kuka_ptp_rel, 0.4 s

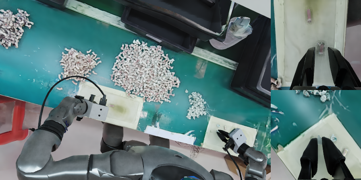R joints 33 -63 -22 3 18 -2 63, 126 -319 41, 31 43 -85, 79 -62 -2, 8. L joints 42 85 3 -15 -9 -11 -43, 91 236 32, 1 -43 -90, -100 -1 0, 21. Camera 162 241 735, 6 -20 -98, 27 -94 20

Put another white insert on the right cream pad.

R: PTP_REL {A1 -3.36, A2 2.65, A3 3.21, A4 5.63, A5 -2.91, A6 -4.23, A7 -1.37}
R: GRIP(2.1)
L: PTP_REL {A1 -5.07, A2 -0.95, A3 -3.01, A4 -2.55, A5 -3.55, A6 3.25, A7 -0.49}
L: GRIP(21.3)
